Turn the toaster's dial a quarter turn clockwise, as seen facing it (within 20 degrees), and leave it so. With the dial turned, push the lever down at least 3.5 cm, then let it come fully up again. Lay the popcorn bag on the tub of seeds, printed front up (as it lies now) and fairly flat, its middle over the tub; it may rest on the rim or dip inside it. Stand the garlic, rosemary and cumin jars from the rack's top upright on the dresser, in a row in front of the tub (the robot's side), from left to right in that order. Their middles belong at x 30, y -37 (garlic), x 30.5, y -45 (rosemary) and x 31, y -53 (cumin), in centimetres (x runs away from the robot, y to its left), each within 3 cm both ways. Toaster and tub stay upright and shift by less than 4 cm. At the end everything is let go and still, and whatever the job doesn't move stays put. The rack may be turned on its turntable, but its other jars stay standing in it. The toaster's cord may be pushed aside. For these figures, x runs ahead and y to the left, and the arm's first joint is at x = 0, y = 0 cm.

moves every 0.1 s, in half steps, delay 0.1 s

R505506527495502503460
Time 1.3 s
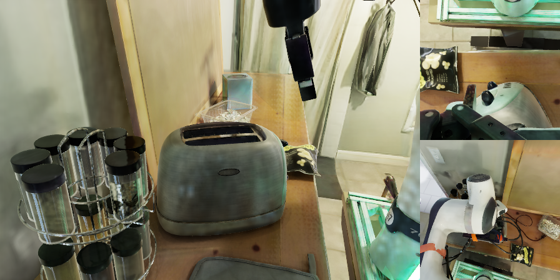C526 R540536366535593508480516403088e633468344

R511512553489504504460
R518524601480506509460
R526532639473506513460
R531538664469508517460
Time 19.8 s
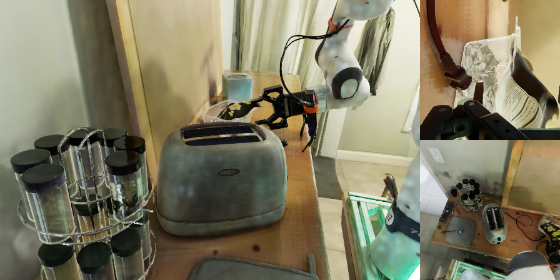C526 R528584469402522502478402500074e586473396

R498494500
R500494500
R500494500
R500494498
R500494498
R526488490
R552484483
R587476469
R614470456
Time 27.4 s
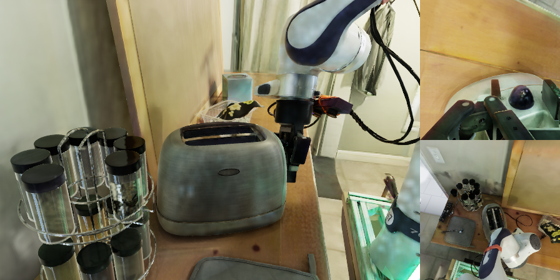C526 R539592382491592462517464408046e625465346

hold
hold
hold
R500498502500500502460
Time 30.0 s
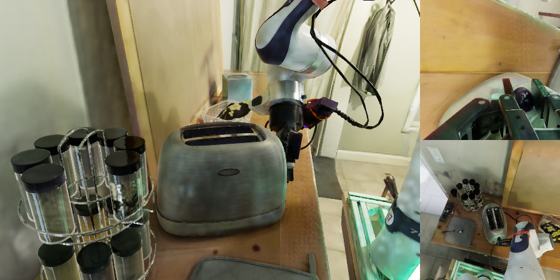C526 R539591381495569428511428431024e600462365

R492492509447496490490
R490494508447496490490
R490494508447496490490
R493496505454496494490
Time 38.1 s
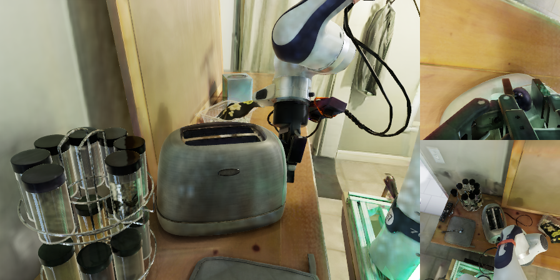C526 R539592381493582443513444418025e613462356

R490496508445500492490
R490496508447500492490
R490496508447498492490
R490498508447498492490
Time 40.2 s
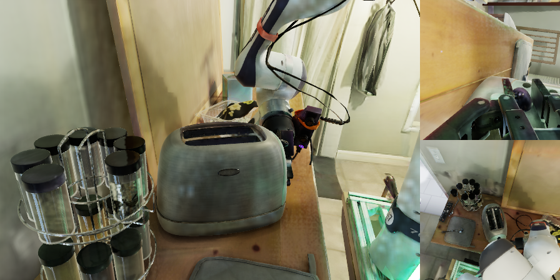C526 R539591380499538408504408462025e576469382

R496506501499500506515
R496506501499500506515
R496504501499500504508
R493500503
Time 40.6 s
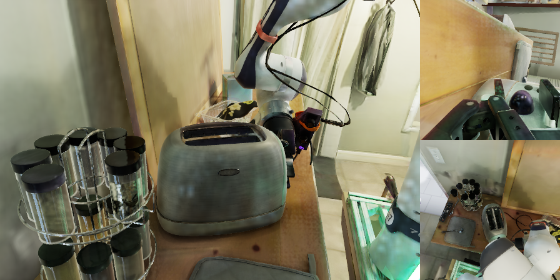C526 R540592380500537407506407463040e576470383

R491496504
R493496505
R493496505
R493496503
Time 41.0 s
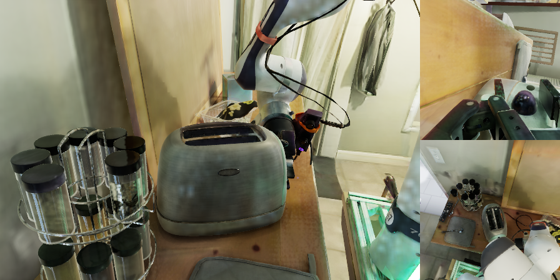C526 R540592380499537407506407463040e575470383

R494496501
R494496501
R516494503510500502506
R540492505520500504506
R545462510533504508505
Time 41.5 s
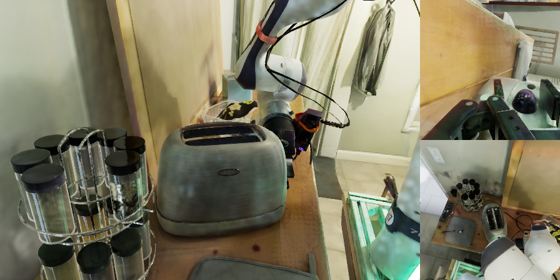C526 R539593382498539408506408460046e579469381

R550430507543508512500
R542398504548512515500
R533380498552514516500
R526380490554516516500
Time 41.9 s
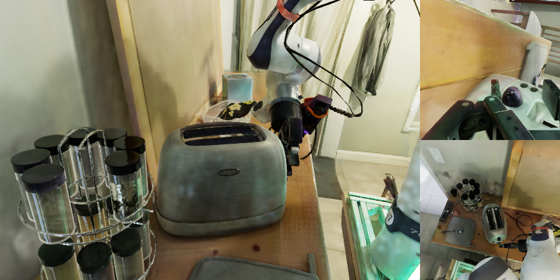C526 R543583387493556418511418443046e596464370

R519390483554514516500
R509414473557510512460
R500436465557508508460
R489458459556504504460
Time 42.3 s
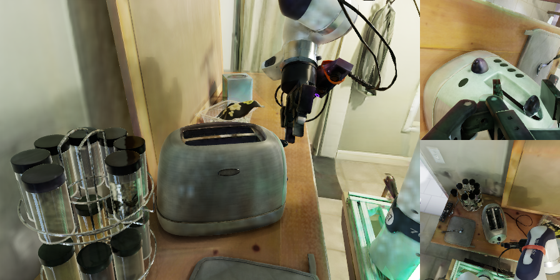C526 R541566387484575436514437424033e622464350

R484474456557502502467
R485486461551500501477
R488494467545500500486
R498504477531502497500
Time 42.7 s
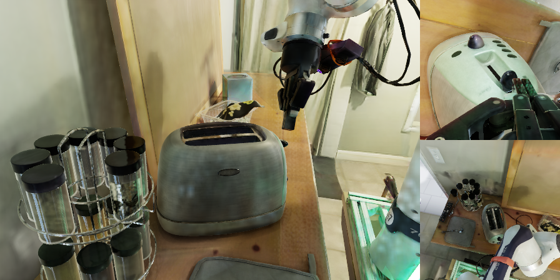C526 R536560382482588456516459410000e635471336

R507510485519502497500
R512516492509502497500
R513518496
R513518496
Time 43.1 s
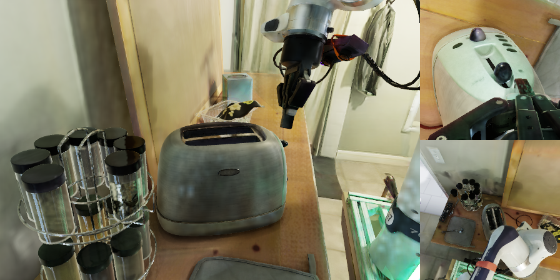C526 R535559381482591462516465408000e639474332

R513518496
R509514496
R507508495
R503502496
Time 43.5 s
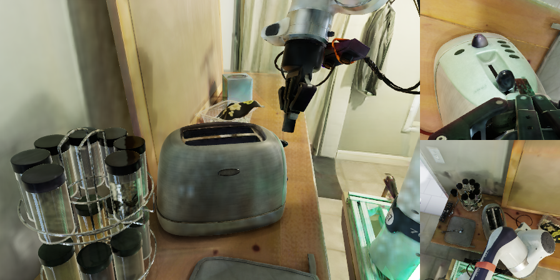C526 R537562381483592463515466407000e640475332

hold
hold
hold
hold
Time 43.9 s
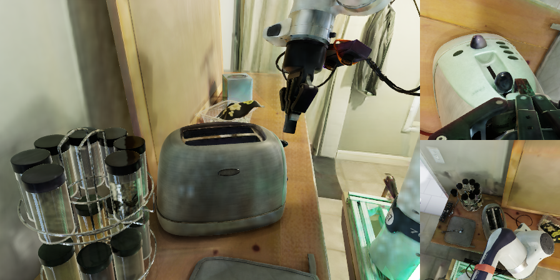C526 R537561380483591463515466407000e642475332

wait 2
R500520502500498500500
R499538504500496500500
R499554504
R499560504500494500500
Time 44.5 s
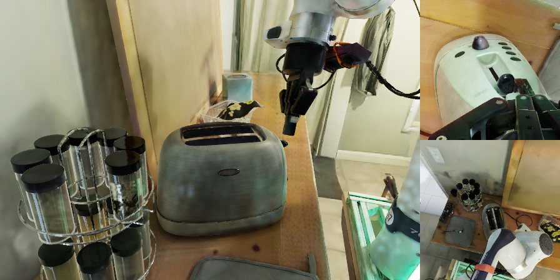C526 R537565381482592464514466407000e641475333

R499546504498494500500
R499542504498494500500
R499544504498494500500
R500546502498494500500
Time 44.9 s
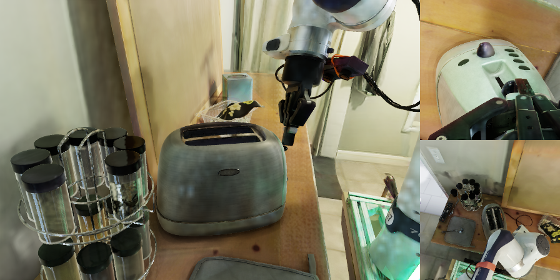C526 R537570381482592464514466407000e640474334

R500540502498494500500
R500536502
R500534502
R500534502
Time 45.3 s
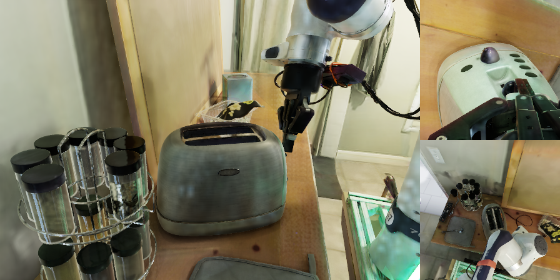C526 R537573381483592464514467407000e639473336

R500536502
R498536502
R498532500e468482506
R498526500e471484503
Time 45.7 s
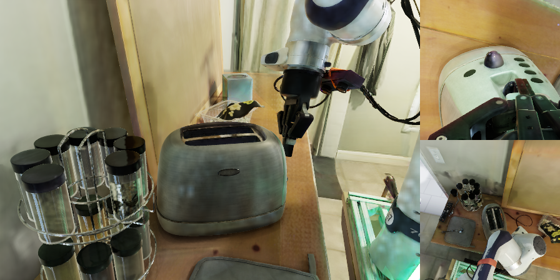C526 R537576381483592465515467407000e638472336

R498520500
R498516500
R498516500
R498514500
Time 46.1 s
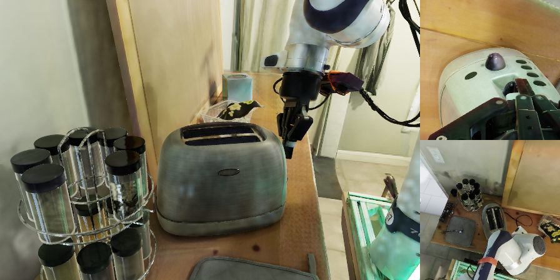C526 R537577381483592464515467407000e637472337

R498514500
R498510500
R498506500
hold
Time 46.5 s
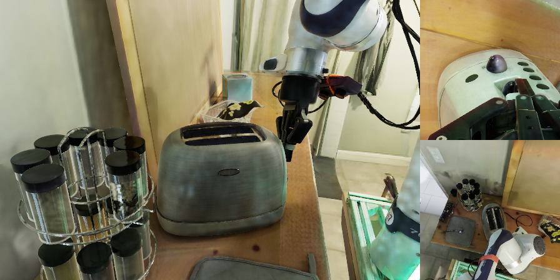C526 R537579381483591463516465408000e635471337

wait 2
R500476500
R500450500
R500422500
R500396500
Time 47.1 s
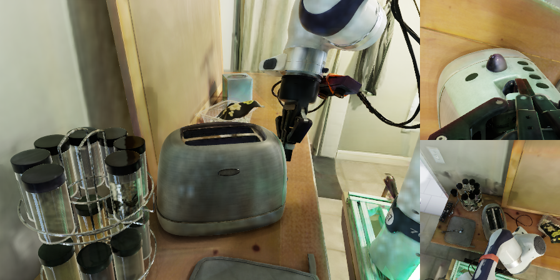C526 R536576381484591463517465408000e635471336

R493378503502504498500
R489372504503508496500
R465364494506518491500
R444358484508528487500
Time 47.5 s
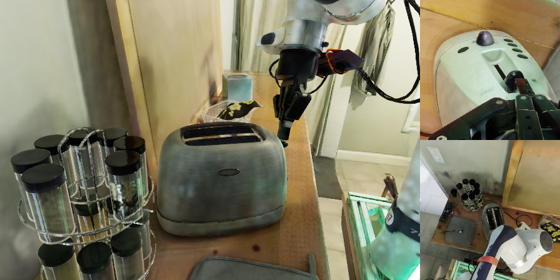C526 R533562382482591463516466407000e636472333

R419368453511540484540
R402378425512550480540
R393394403510556477540
R391404393511558475540
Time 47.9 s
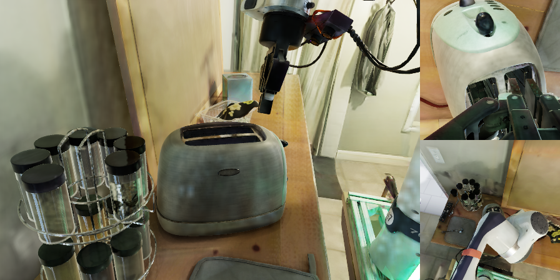C526 R518547374482595474494472404022e634472331

R388416390511562475540
R384422390511566475540
R381436391511570475534
R378444397513572476524
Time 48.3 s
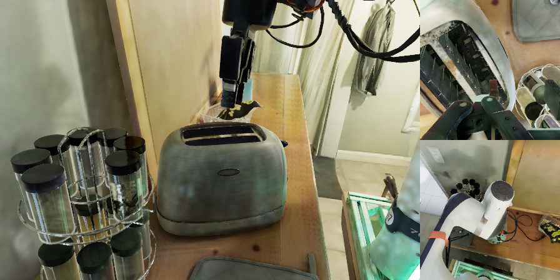C526 R502539355486598485464480409059e625469329

R379456403515572474515
R380464409517572475506
R389468417516568477500
R398468423514562478500
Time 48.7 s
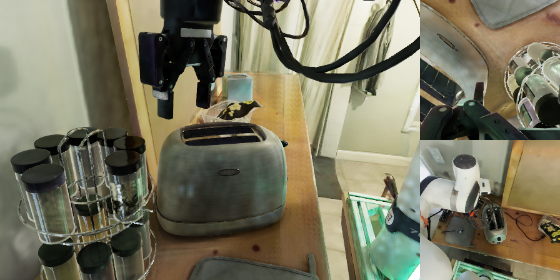C526 R484538338493600495435492425074e609465332

R416468436509546483500e374480589
R429466444506530487500e390486590
R454466471504520491500
R477468492503514492500
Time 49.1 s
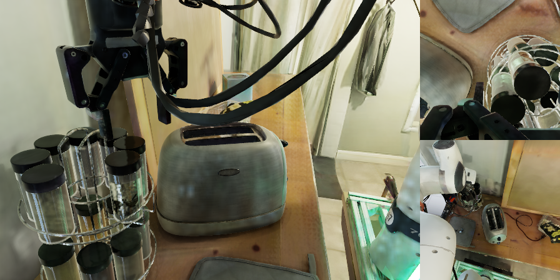C526 R473538326498600498424497435074e595463341

R492468511505512495500
R503468519509512497500
R509468518511510498500
R511468516513510498500
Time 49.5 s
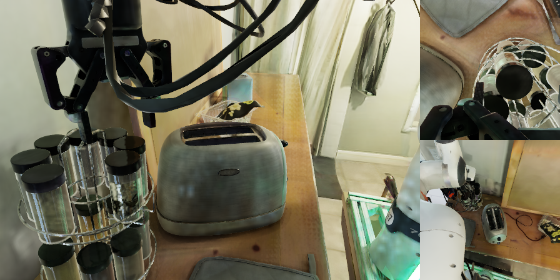C526 R470538326499600495423496436074e590463345

R512472512511508498500
R510482510508506499500
R509492508506504499500
R507498505
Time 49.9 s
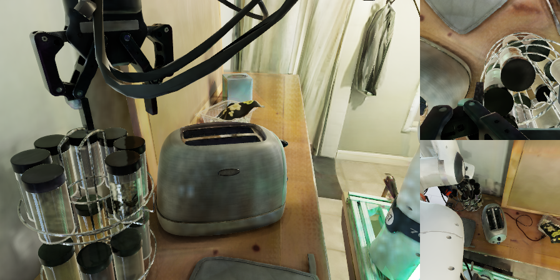C526 R471534327500600499421500439074e590463345

R503502505
hold
hold
R500504500
R500504500
R500504500
R500504500
R500504500
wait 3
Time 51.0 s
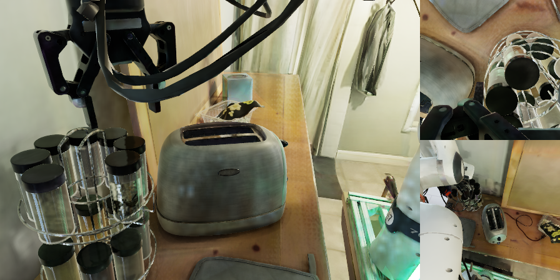C526 R472534328501600501421501439074e590463344

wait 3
R491516492498506502500
R484532485498514502500
R484548485498514502500
R486558487498510500500
R487558492
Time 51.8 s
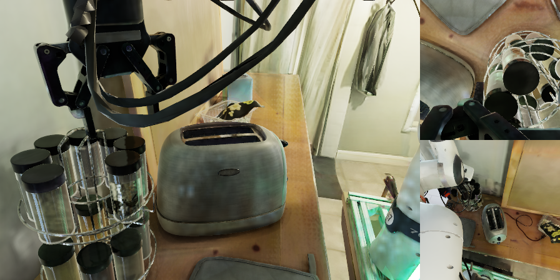C526 R471539327500600501418501443074e590463345

R489552496
R489544494
R491530494
R491526494
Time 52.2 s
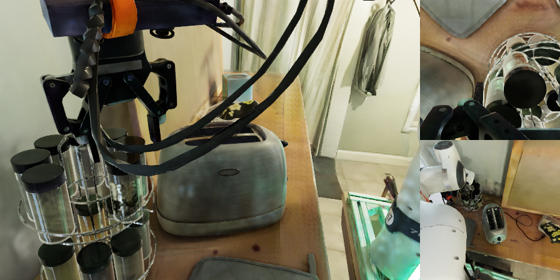C526 R471546327501600501417501444074e588463346

R491522494
R491522492
R491524492
R491524492
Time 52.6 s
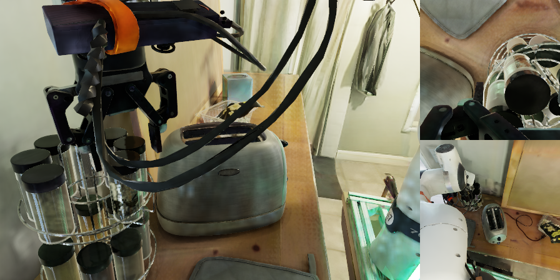C526 R471548327501600501417501444074e588463347

R491522492
R491516494
R491510492
R489506492
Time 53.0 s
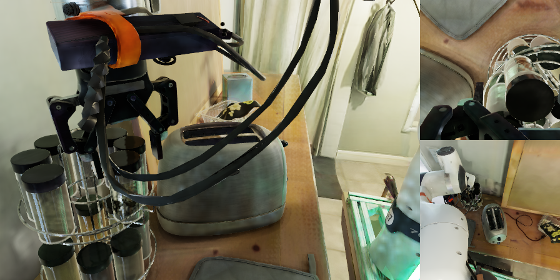C526 R471551327501600501417501444074e587463347

R489506492
R491504492
R493504493
R495502495
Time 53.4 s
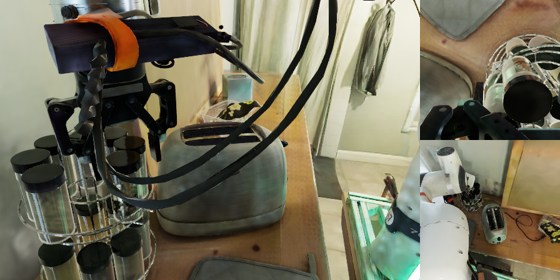C526 R470551326501600500417501444074e587463348

R496500497
hold
hold
R498496500
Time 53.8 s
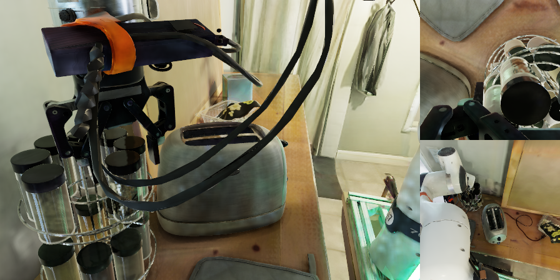C526 R470551326500600500417500444074e586463348

R498496500
R498496500
hold
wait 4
R502500498500500500460
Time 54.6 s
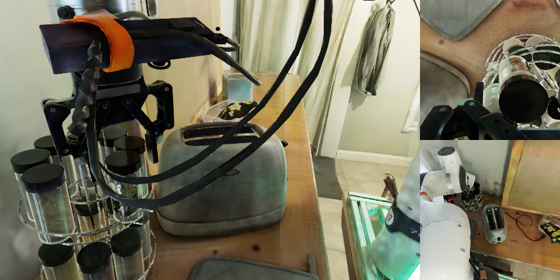C526 R470551326500600500417500444074e586463348

R502500498500500500460
R502500498500500500460
R502500500500500500460
R502500500500500500460
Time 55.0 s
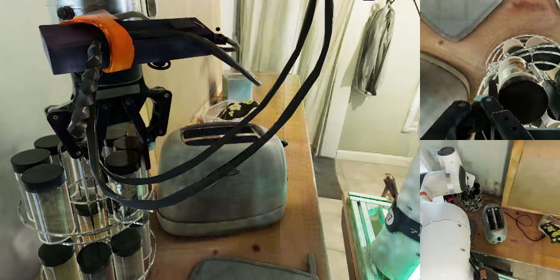C526 R470551326500600500417500444044e586463348

R502500500500500500460
R502500500500500500460
R502500500500500500460
hold
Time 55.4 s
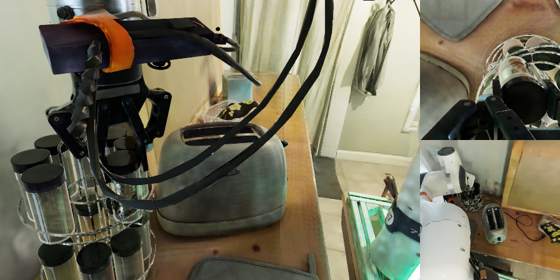C526 R470551326500600500417500444044e586463348

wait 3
R502478500
R502454500
R502430500
R504412503
R506400503
R506394501
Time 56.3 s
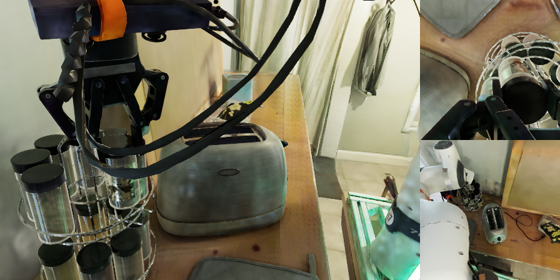C526 R469542326500600500417500445044e587463347

R517384497
R528376493
R569390502
R603406513
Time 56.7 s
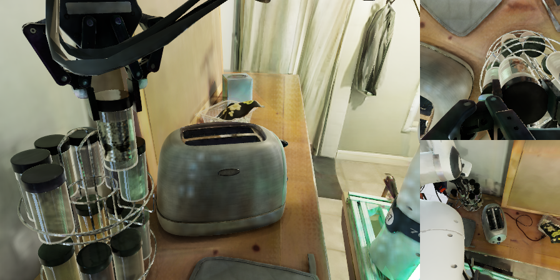C526 R472526325501600499416500446044e591463344

R615444563502500500490
R612474610504502503490
R602504644506504503490
R595522661502506502490
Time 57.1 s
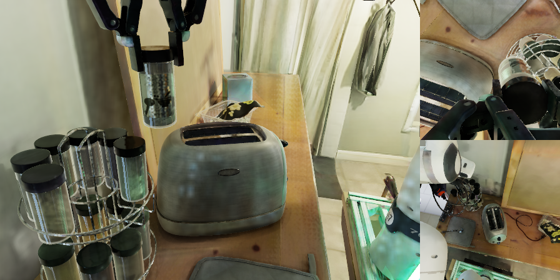C526 R486518336501600500415501447044e603464336

R590530663
R587532658498504502490
R584530655499504504490
R580528655501504504490
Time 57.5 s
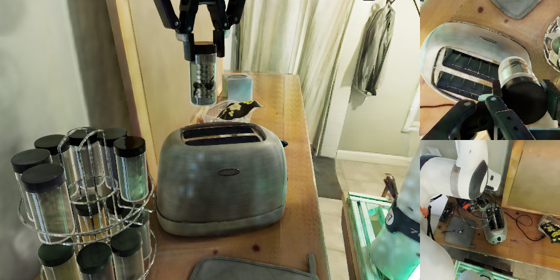C526 R498521360502600499413501451044e612465332

R579528661503504505490e533510488
R578526665506504503490e523506494
R576528664506504503490
R574530664504504503490
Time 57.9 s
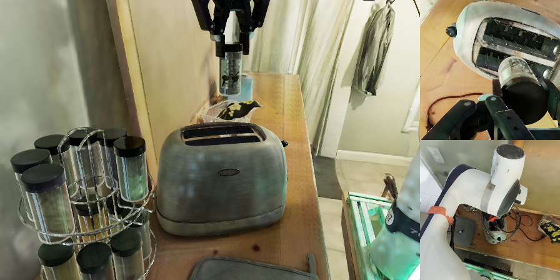C526 R510524384501600498411500455044e615466332

R576536662504504503490
R577540660
R577550656504502501490
R576556654504502501490
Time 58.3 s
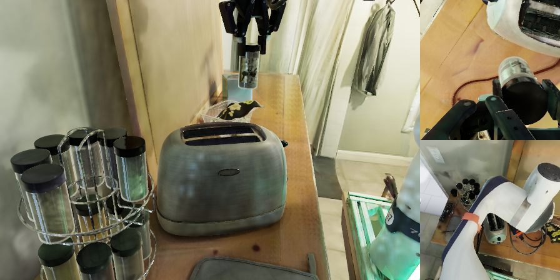C526 R521528407500600498409499459044e615465334

R576566652504502501490
R576574650504502499490
R577582646502502498490
R578586642502502498490
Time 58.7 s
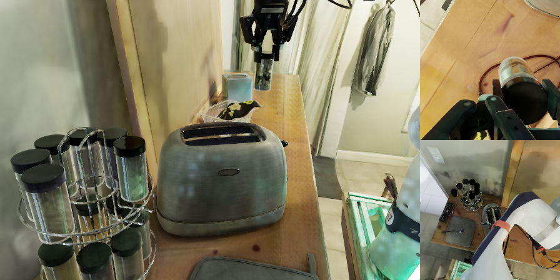C526 R533537428500600499407499463044e612464338

R576590640502502498490
R578592640502502498490
R579594638502502498490
R579596638500502498490
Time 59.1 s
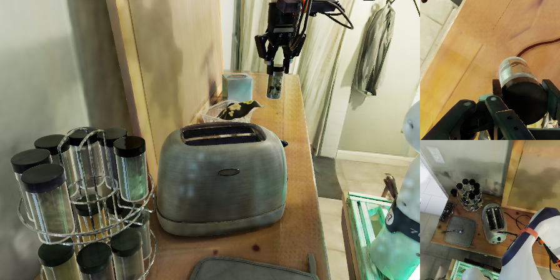C526 R545549448499600499406499467044e607462348

R564618617
R551636599500498498490
R529648564
R516652537
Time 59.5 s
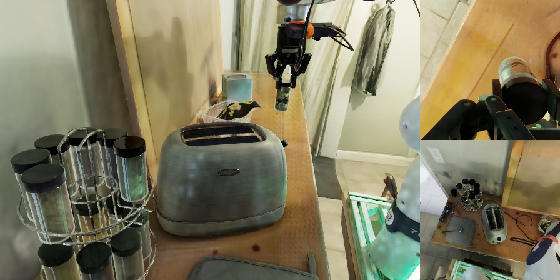C526 R553567463499600499405499470044e602461360

R507624518503494496490
R506596509502494498490
R507568507504494499490
R507552507504496499490
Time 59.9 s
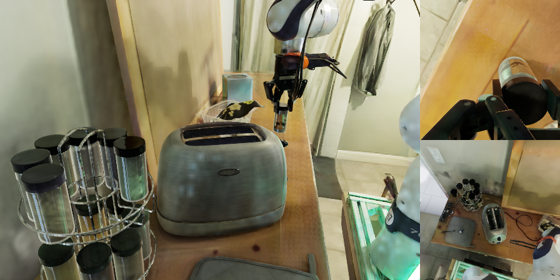C526 R553584464500600498405499469044e598462369

R507534507504496499490
R509520508
R509512508
R509506508
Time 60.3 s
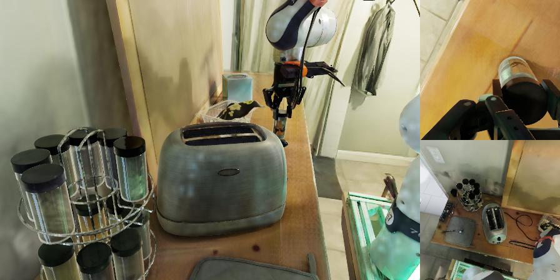C526 R553587464500600498405499469044e597462371

R509506506
R509506506
R508506503
R506506503
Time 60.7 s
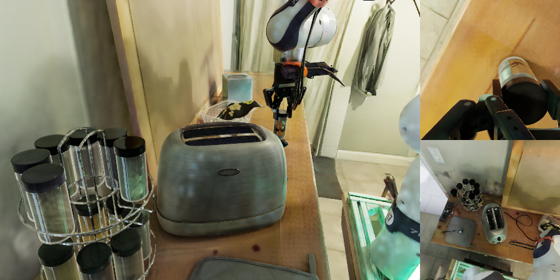C526 R554588465500600500405500469044e597462371

hold
hold
hold
hold
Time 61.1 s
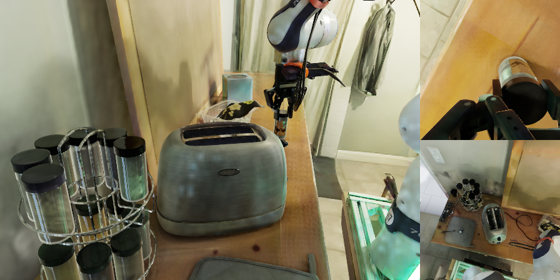C526 R554588465500600500405500468044e597462371

R500502498500498500523
R500502498500500500523
R500502498500500500523
R500500500500500500515
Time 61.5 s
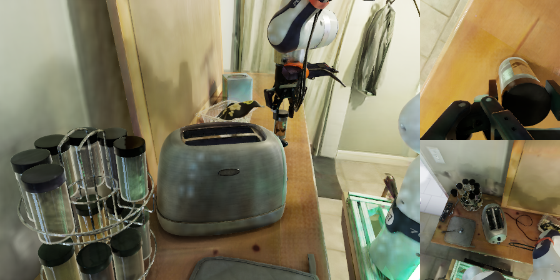C526 R554589465500600500405500467060e597462371

R498498502500500500506
R498496502
R498496502
R498496502
R498496502
R500496502
R500496502
R500496502
R500470502
R500442502
